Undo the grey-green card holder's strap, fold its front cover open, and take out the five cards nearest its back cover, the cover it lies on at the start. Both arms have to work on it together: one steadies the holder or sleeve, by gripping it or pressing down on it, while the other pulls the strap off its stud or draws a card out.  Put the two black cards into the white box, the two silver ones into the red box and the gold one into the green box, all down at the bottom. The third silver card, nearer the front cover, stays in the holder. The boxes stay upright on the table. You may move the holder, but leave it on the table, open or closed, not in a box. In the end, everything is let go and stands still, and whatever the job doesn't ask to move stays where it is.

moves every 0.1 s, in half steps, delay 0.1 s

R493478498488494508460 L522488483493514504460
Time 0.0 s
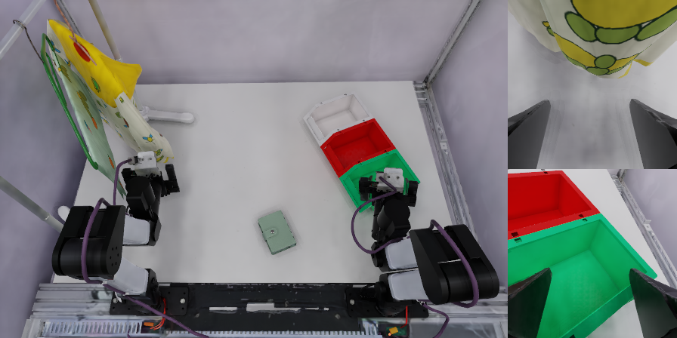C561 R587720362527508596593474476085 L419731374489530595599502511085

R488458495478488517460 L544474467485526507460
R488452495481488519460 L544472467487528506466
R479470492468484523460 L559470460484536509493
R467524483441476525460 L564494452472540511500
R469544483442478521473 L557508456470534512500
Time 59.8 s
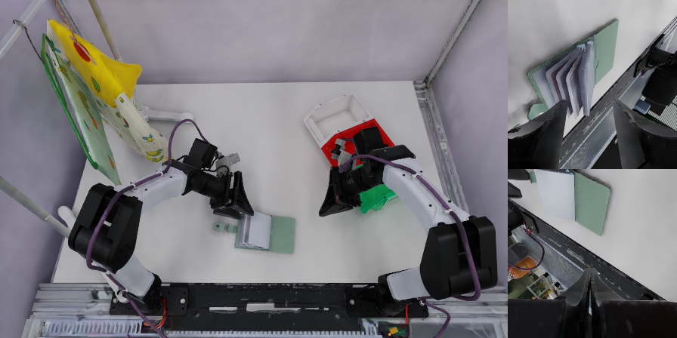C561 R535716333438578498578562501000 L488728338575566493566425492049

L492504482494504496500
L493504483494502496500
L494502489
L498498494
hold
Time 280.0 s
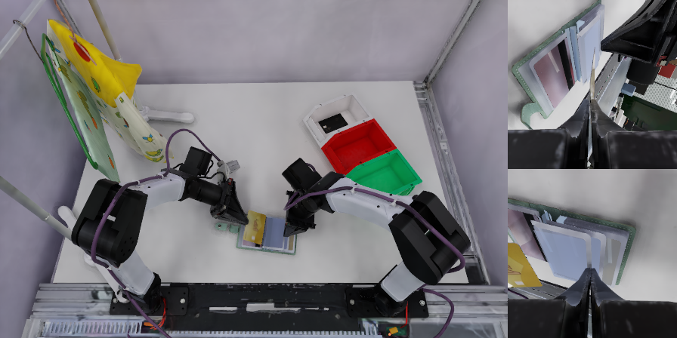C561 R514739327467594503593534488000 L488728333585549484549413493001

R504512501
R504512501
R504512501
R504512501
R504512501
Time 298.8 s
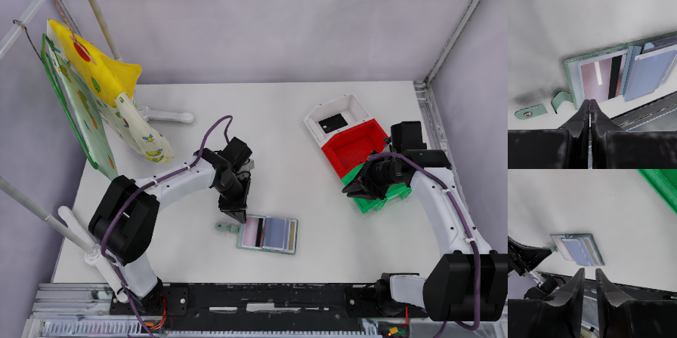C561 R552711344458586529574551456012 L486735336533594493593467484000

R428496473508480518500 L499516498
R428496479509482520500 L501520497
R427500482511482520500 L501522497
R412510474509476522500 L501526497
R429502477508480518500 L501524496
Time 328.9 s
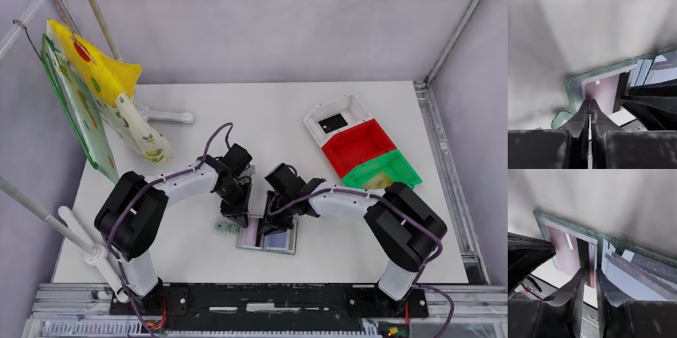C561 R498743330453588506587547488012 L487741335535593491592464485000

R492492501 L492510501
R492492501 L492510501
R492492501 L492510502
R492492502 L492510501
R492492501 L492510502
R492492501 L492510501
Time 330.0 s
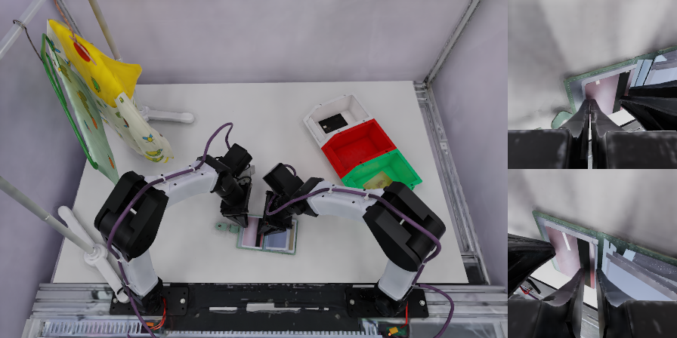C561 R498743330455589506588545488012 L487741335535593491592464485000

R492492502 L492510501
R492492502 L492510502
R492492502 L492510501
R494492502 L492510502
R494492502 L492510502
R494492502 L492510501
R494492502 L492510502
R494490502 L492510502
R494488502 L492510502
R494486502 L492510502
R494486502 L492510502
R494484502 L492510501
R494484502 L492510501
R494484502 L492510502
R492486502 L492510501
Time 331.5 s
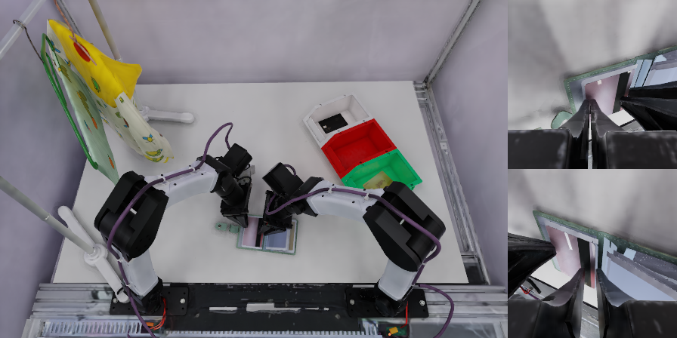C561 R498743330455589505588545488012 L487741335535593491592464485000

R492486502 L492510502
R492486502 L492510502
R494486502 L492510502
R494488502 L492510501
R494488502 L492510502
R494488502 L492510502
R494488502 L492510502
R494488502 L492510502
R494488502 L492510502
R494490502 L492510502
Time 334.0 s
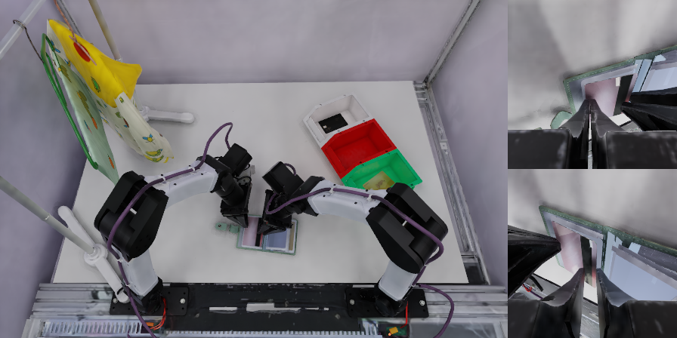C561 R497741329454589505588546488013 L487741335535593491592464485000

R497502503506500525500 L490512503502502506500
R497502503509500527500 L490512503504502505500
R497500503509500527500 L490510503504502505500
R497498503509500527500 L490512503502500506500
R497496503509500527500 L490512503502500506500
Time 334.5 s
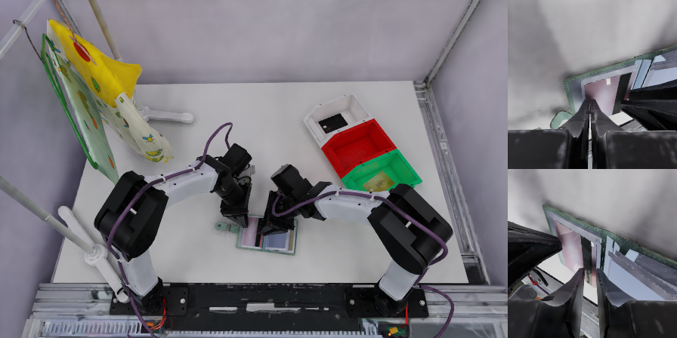C561 R497742329444582506582557488013 L487741335536593491592463485000

R497496503509502527500 L492510502504500505500
R497496503509502527500 L492510502504502505500
R497496503509502527500 L490512503504500505500
R499496504509502527500 L490512503504500507500
R503498503506502519500 L490512503504502507500
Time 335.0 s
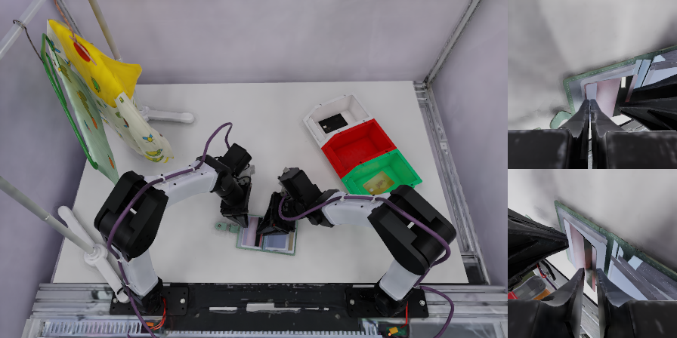C561 R495741329431572508571570490013 L487741335536593491592463486000

R509506503505504509500 L490512503504502507500
R511510503 L490512503504500507500
R520518502503506495500 L491514505504500507500
R521524501501506491500 L491514505504502507500
R523524501501506491500 L491514505504502507500
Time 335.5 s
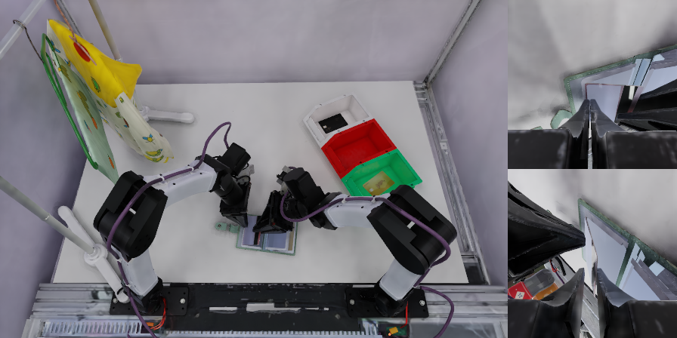C561 R493738330424564508564577493013 L487741335536593490592463486000

R523524499499506490500 L491514505504502507500
R521524500499506490500 L491514505504502507500
R520522498498506488500 L491514505504502507500
R520522496496504489500 L491514505504502507500
R518520496496504489500 L491514505504502507500
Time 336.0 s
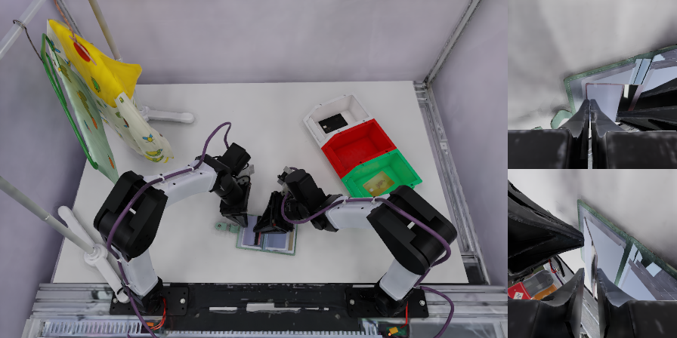C561 R493739330423564510563577494013 L487741335536593490592463486000

R513518496495502491500 L491512505504502507500
R513516494495502491500 L491512505504502507500
R510512493496500493500 L491512505504502507500
R508510493496500495500 L491512505504502507500
R504508494 L491512505504502507500
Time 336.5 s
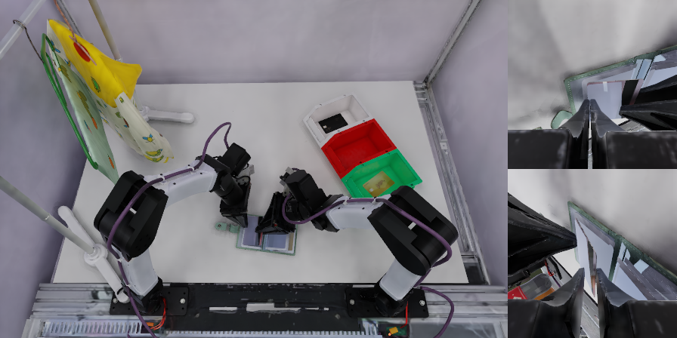C561 R495740330426566511566575492013 L487741335536593490592463486000

R503506497 L491512505504502507500
R501504497 L491512505504502507500
L491512505504502507500
L491512505504502507500
L491512505504502507500
R499502498500498500495 L491512505504502507500
R500502500500500500495 L491512505504502507500
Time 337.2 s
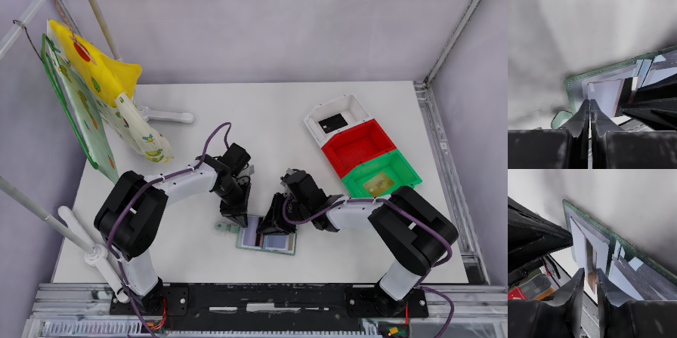C561 R495741330427567510567574491012 L487741335536593490592463486000

R500502500500500500495 L491512505504502507500
R500502500501500502495 L491512505504502507500
R500504500500500500495 L491512505504502507500
R502504499500500500495 L491512505504502507500
R502506499500500500508 L491512505504502507500
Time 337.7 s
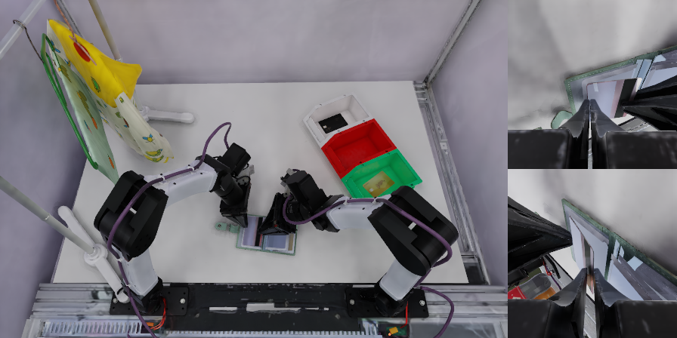C561 R495741329426567510566574491007 L487741335536593490592463486000

R504506499 L491512505504502507500
R504506499 L491512505504502507500
R504506499 L491512505504502507500
R508504499 L493512504504502507500
R512502498 L493512504504502507500
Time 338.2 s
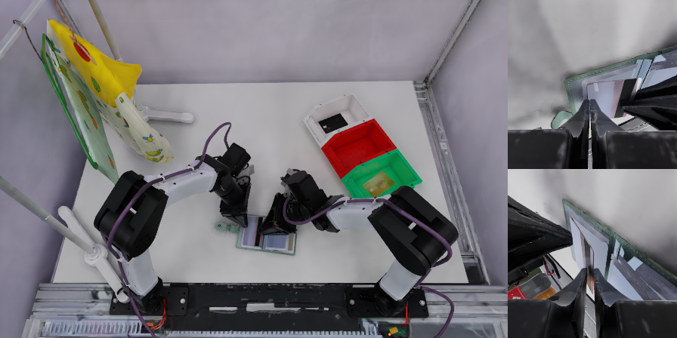C561 R495741329426567510566575491007 L487741335536593490592463486000

R516500497 L491512505504502507500
R522498497 L491512505504502507500
R526496496 L491512505504502507500
R528494495 L491512505504502507500
R517494494 L491512505504502507500
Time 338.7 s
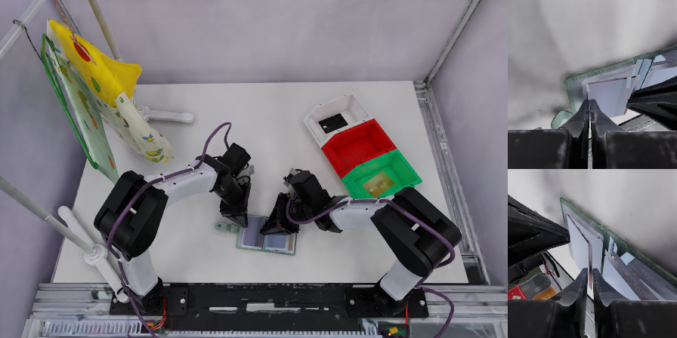C561 R498741330426567511566575491005 L487741335536593490592463486000

R506492494500498500508 L491512505504502507500
R500494494 L491512505504502507500
R500494494 L491510505504502507500
R499494496498498501508 L491510505504502507500
R499494496 L491510505506502506500
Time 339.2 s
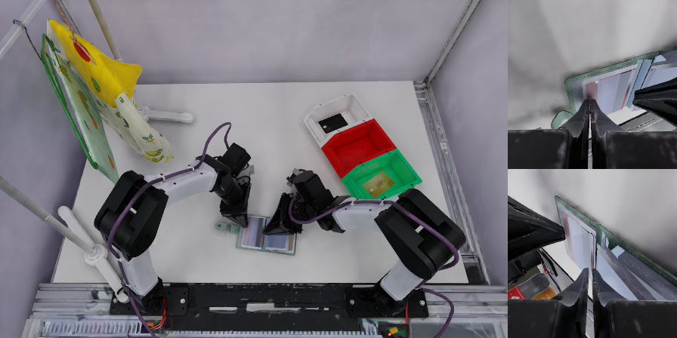C561 R499741329427567511567574491004 L487741335536593490592463486000

R499494496 L491510505506502506500
R497492499501498502508 L491510505504502507500
R497492499 L491510505504500507500
R496494501 L491510505504500507500
R498496501501498502508 L491510505504502507500
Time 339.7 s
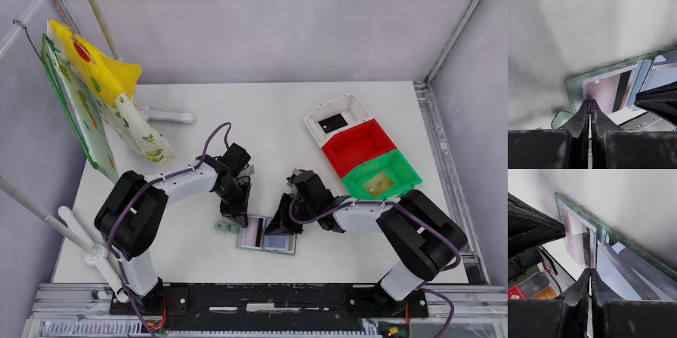C561 R500740329427567510567574491001 L487741335536593490592463486000

L491510505504502507500
L491510505504500507500
R497498503500500500508 L491510505504502507500
L491510505504502507500
R497500503 L491510505504500507500
R497498505 L491510505506500506500
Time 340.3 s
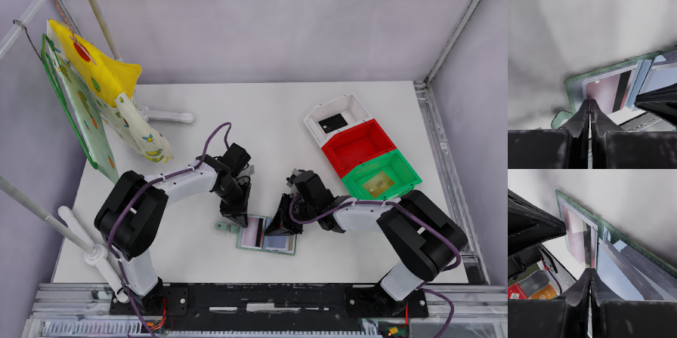C561 R500740328427567509567574491000 L487741335536593490592463486000

R497498505 L491510505504500507500
R497498505 L491510505504502507500
L491510505504500507500
L491510505504502507500
R502504499 L491510505504502507500
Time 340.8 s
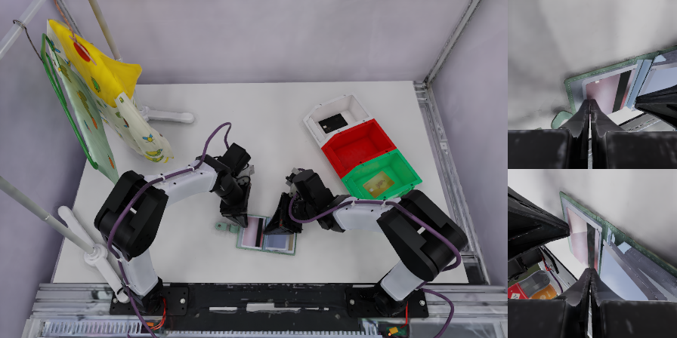C561 R499739329426567510566574492000 L487741335536593490592463486000

R502504499 L491510505504500507500
R502504499500502500490 L491500505506500506500
R502504499 L489490506504502507500
R502504499 L489482506504502507500
R502504499 L487472506504502507500
R502504499 L485474505504502507500
R502504499 L483476506506502506500
R502504499 L485478507506502506500
R501504497 L487476506506502506500
R501504497 L487482506506500506500
L487486506506500506500
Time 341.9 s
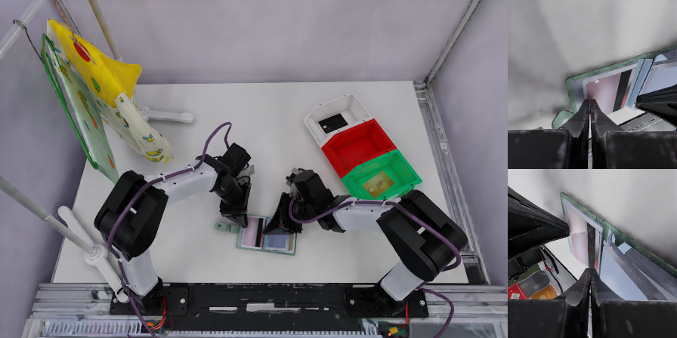C561 R499739329426567510566575492000 L486741335536593490592463486000

R501502502499500498514 L487490506506500506500
R500502500499500498512 L485494505506500506500
R500502500498500486511 L485494505504500507500
R497504499495500472500 L485494505504500507500
R499504503493500460500 L485498505504500507500
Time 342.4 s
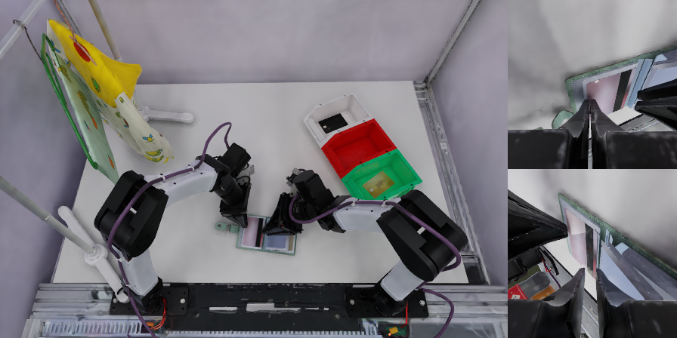C561 R499740329427568511567573491012 L486741335536593490592463486000

R497504499494498454500 L485504505504500507500
R504512494490498449500 L485508505504500507500
R513524487489498445500 L485512505504500507500
R520526483490498455500 L485512505504500507500
R522522483491496467500 L485512505504500507500
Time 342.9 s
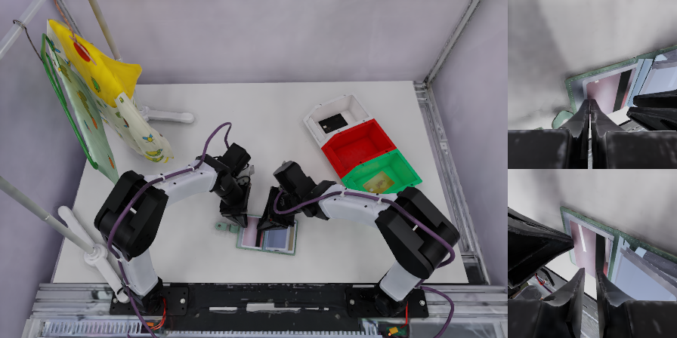C561 R496738332444582510581557489012 L486741335536593490592463486000

R522516484493496479500 L485512505504500507500
R513510489496496487500 L485512505504500507500
R506504494498494492500 L485512505504500507500
R501502496500494494500 L485512505504500507500
R499500496501494496500 L485512505504500507500
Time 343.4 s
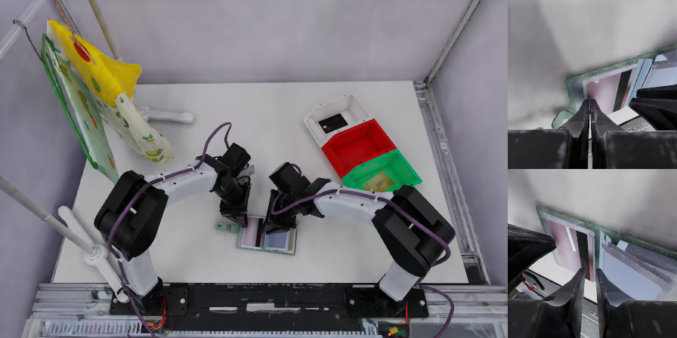C561 R499741330452588507587548487012 L486741335536593490592463486000

L485512505504500507500
L485512505504500507500
L485512505504500507500
L485512505504500507500
L485512505504500507500
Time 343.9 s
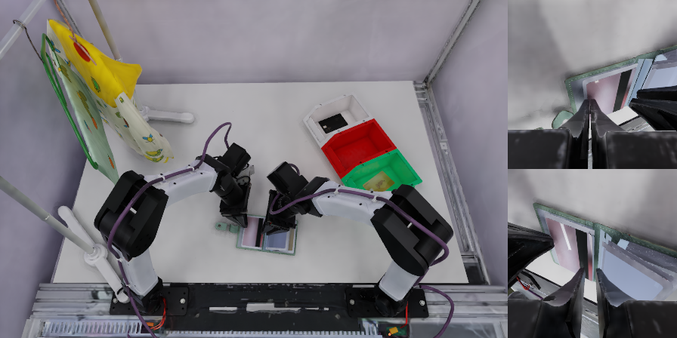C561 R500741329454589506588546489012 L486741335536593490592463486000

L485512505504500507500
L485512505504500507500
L485512505504500507500
R497504503 L485510505504500499500
R495508504 L487510504503500491500
R492512502 L487510504503500482500
R490512503 L487510504501502479500
R490512503 L489510504501502479500
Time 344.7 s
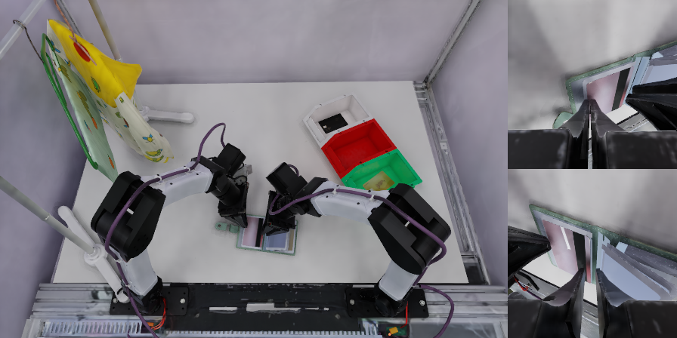C561 R499742329455589505588546489012 L486741335543589489589455488000

R491512505 L489510504501504479500
R494508506 L489510504504504486500
R494508506 L489510504505504496500
R494508506 L489510504507504502500
R491506505 L489510504508504506500
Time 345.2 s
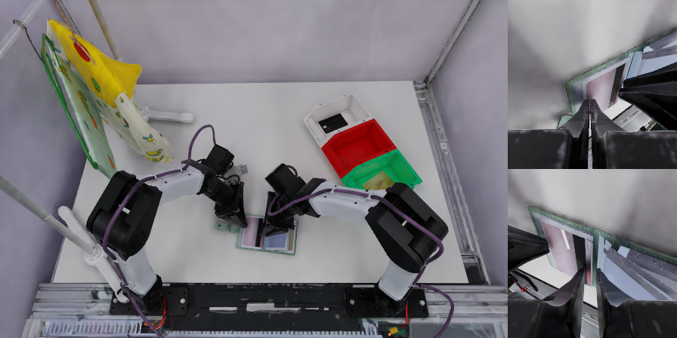C561 R499743329455589505588546489012 L487741335556582487582443490000

R489506506 L489510504506504506500
R489506506 L489510504506502506500
R489504506 L489510504506502506500
R490502503 L489510504506502506500
R490502503 L489510504506502506500
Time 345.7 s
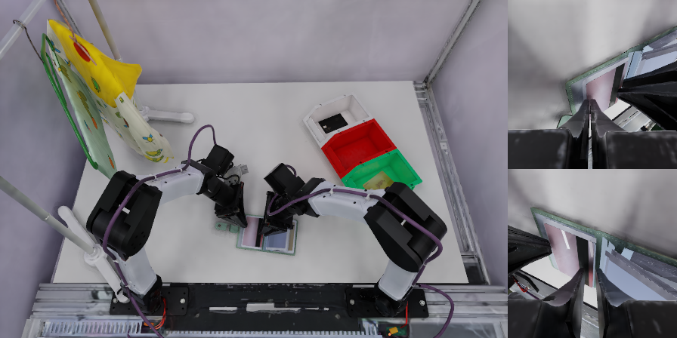C561 R498743329454589505588546490012 L487741335556582487581443489000

R492500502 L489510504506502506500
R493498504 L489510504506502506500
R495496504 L489510504506502506500
R495494504 L489510504507502508500
R495492504 L489510504507502508500
R493490504 L489510504507502508500
R493488504 L489510504506502506500
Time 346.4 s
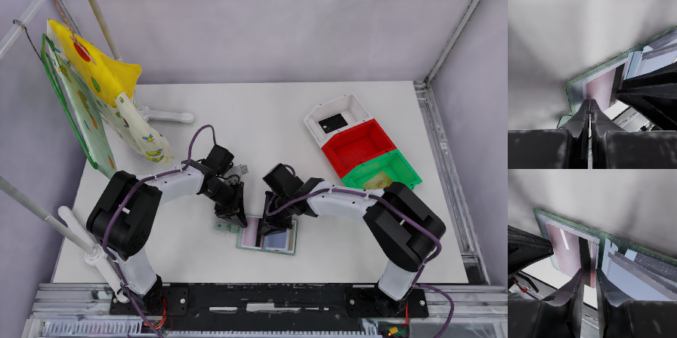C561 R498743329455589505588546490012 L487741335556582487581443489000

R493486504 L487510504506502506500
R492486502 L487510504507502508500
R492486502 L489510504507502508500
R492488502499504504500 L489510504507502508500
R492488502499504504500 L489510504507502508500
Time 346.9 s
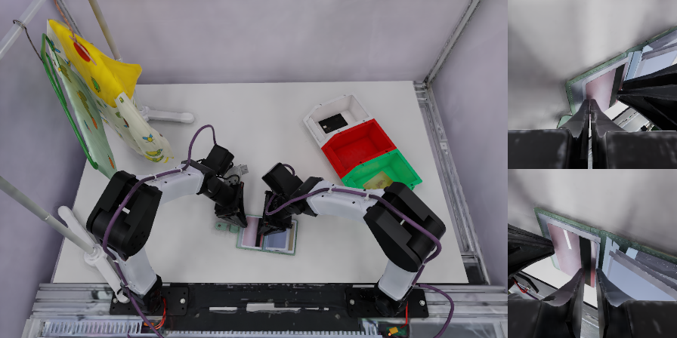C561 R498742329455589505589545490012 L487741335556582487581443489000

R492488502499504504500 L487510504507502508500
R492488502499504504500 L487510504507502508500
R494488502499504504500 L487510504507502508500
R494488502 L489510504507502508500
R494490502 L489510504507502508500
R495490504 L489510504507502508500
R495490504 L487510504507502508500
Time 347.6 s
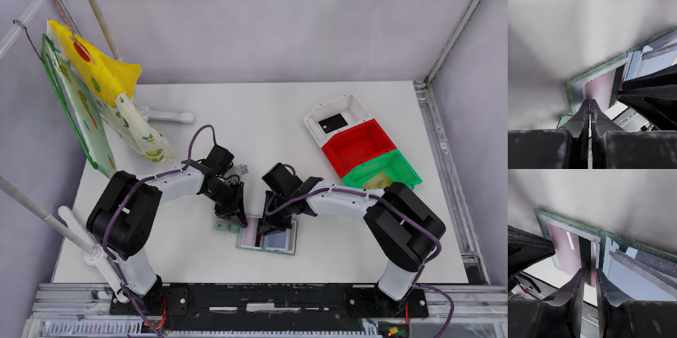C561 R497742329455589505589545488012 L487741335556582487581443489000

R495490504 L487510504507502508500
R495490504 L487510504507502508500
R494490502 L489510504507502508500
R494490502 L489510504507502508500
R494490502 L489510504507502508500
R495492504 L487510504507502508500
R495494504 L487510504507502508500
R494496502 L487510504507502508500
R497496503 L489510504507502508500
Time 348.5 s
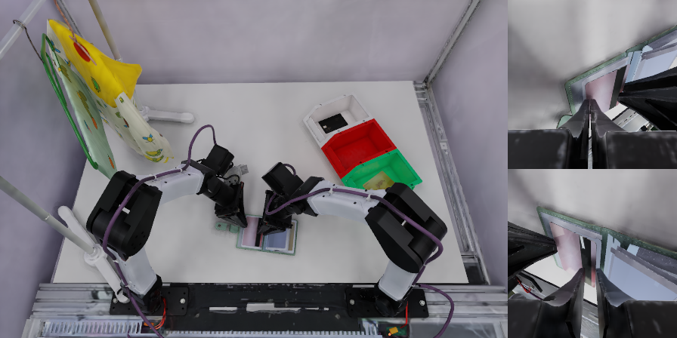C561 R497741329455589506588545488012 L487741335556582487581442489000

R497498503 L489510504507502508500
R496496501 L489510504507502508500
R496498501 L487510504507502508500
R496498501 L487510504507502508500
R496498501 L487510504507502508500
R496498501 L489510504507502508500
R496498501 L489510504507502508500
R497498503 L489510504507502508500
R497498503501500510500 L487510504507502508500
R496498501504500518500 L487510504507502508500
R496500501504500526500 L487510504507502508500
R496502501507500529500 L489510504507502508500
R496504501505500530500 L489510504507502508500
R498506501505500530500 L487510504507502508500
R498504501506500532500 L487510504507502508500
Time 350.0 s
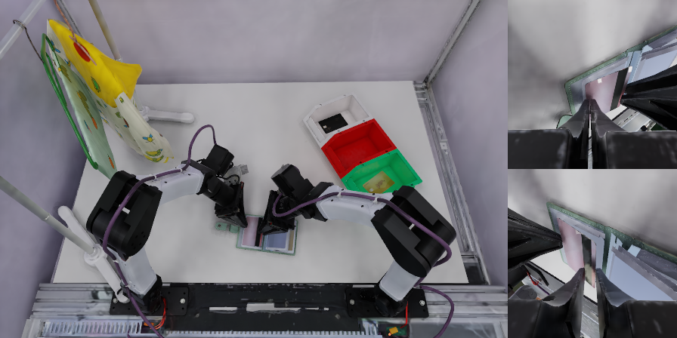C561 R497741329443582507581557489012 L487741335556582487581442489000

R498504501506500532500 L487510504507502508500
R498504501507500534500 L487510504507502508500
R498504501505500534500 L487510504507502508500
R498502501505500534500 L489510504507502508500
R500502500505500534500 L489510504507502508500
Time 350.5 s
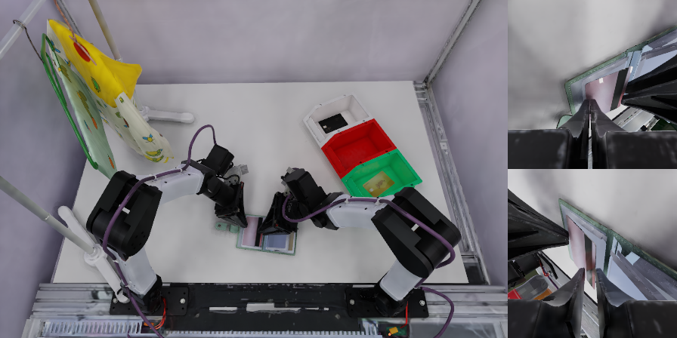C561 R496740330428569510568573491012 L487741335556582487581442489000

R500506500504500524500 L487510504507502508500
R504514499502500512500 L487510506507502508500
R505524496 L487512506507502508500
R511534496494504496500 L487512506507502508500
R515538493493504492500 L487512504507502508500
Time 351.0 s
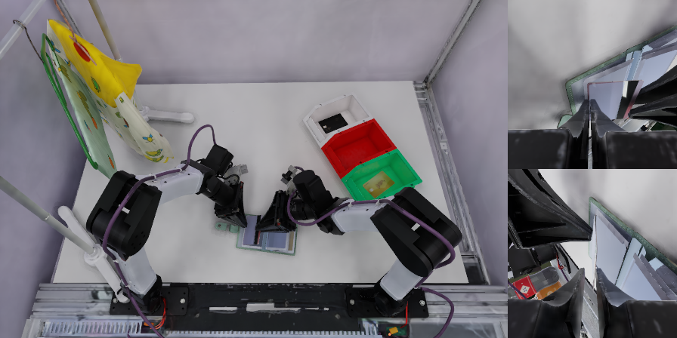C561 R494736331418556512556583496012 L486741335556582487581442489000

R517542494493504490500 L490508503506500506500
R517540493493504490500 L490508503504500507500
R518538490491504490500 L490508503504500507500
R517532488491504490500 L491508505504500507500
R513522494493502492500 L491506505504500507500
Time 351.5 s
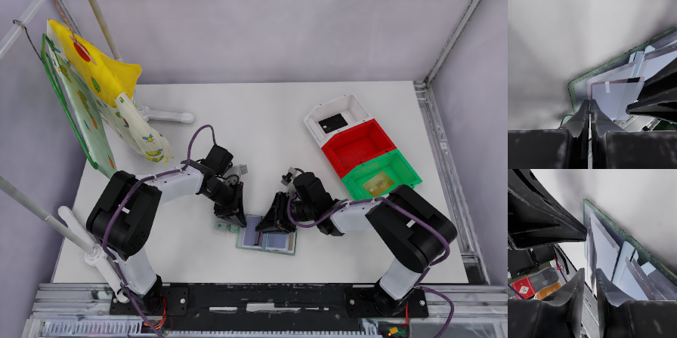C561 R494738330418556511555583495012 L486742335556582487581443488000

R510514497496502493500 L491508505504500507500
R508512498498502492500 L491506505504500507500
R508510498498502494500 L491506505504500507500
R506508498 L493506504504500507500
R506506498 L493506504504500507500
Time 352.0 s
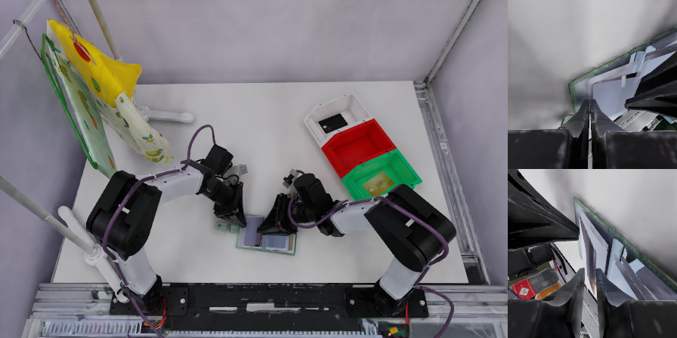C561 R495740330419557511557582493012 L486742335556582487581443488000

R506506498 L491506505504500507500
R503506497 L491506505504500507500
R503506497 L493506504504500507500
R503506497 L493506504504500507500
R503506497 L493506504504500507500
R503504497 L491506505504500507500
R503504497 L491506505504500507500
R503504497 L493506504504500507500
R503504497 L493506504504500507500
R505506496499500496495 L493506504504500507500
R506506498499500496495 L493506504504500507500
R506506498499500498495 L493506504504500507500
R504504499500498500495 L493506504504500507500
R503504497500498500495 L493506504504500507500
